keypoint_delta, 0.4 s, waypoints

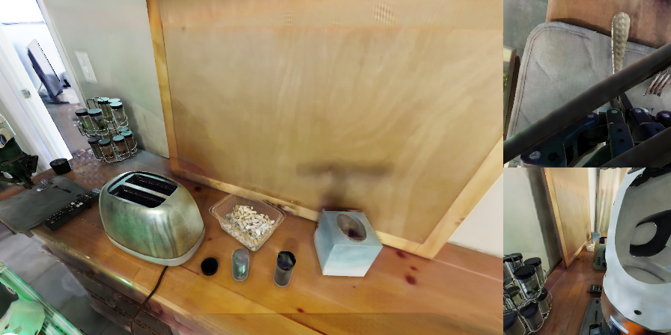R -723 491 552, 2 100 1, 17 -1 99, 6. Camera 546, 3 57 82, 100 -5 0

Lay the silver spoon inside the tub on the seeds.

R591374506492500502490501491
